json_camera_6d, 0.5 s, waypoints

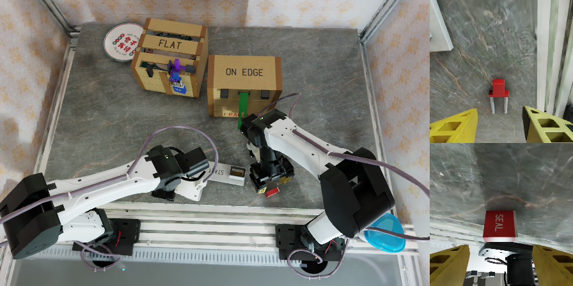R 170 124 781, 18 69 70, 93 -36 12, 60. L -138 124 786, -15 27 95, -23 93 -30, 43. Camera 844, -1 -32 -95
{"right": {"position": [0.170, 0.124, 0.781], "rotation": [-0.333, -0.627, 0.704, 0.926, -0.359, 0.118], "gripper": 0.060}, "left": {"position": [-0.138, 0.124, 0.786], "rotation": [0.962, 0.261, 0.077, -0.227, 0.926, -0.301], "gripper": 0.043}}

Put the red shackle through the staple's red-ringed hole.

{"right": {"position": [0.162, 0.126, 0.803], "rotation": [-0.369, -0.665, 0.649, 0.915, -0.383, 0.128], "gripper": 0.061}, "left": {"position": [-0.144, 0.125, 0.810], "rotation": [0.958, 0.270, 0.099, -0.229, 0.923, -0.310], "gripper": 0.043}}
